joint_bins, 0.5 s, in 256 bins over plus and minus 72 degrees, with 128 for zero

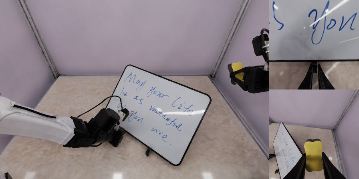R joints 18 49 65 -43 7 3, 276 -329 335, 88 17 -45, 19 -98 1, 37. L joints -57 102 47 7 -13 -14, 263 67 32, 54 -42 -73, -61 -79 0, 13. Camera -86 2 583, 76 0 -65, 0 -100 -1

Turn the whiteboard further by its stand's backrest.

128 128 128 128 128 128 0 113 145 155 101 104 91 0
